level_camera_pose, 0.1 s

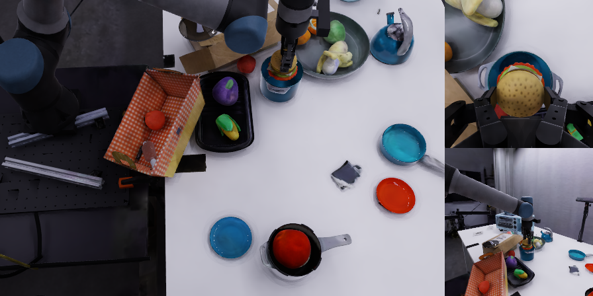R 155 791 658, 0 100 0, -11 0 -99, 60. Camera 926, -1 89 45, 100 1 0
R539698414500600500489500401060

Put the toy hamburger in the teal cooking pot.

R538701414500600500489500401020
